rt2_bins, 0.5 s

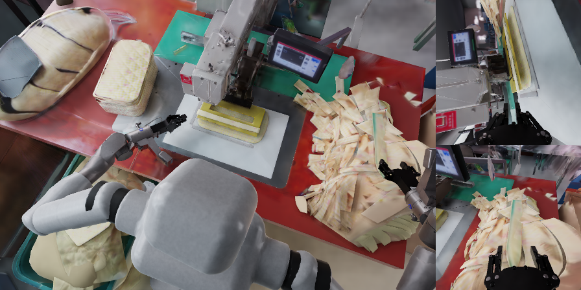R 398 -465 231, 77 18 -62, 23 -97 0, 55. L 397 244 68, 77 -60 -21, -16 13 -98, 13. Camera -20 -46 1050, 34 12 -93, 34 -94 0

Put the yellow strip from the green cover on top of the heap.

0 125 127 132 128 128 128 51 128 128 128 128 128 128 204
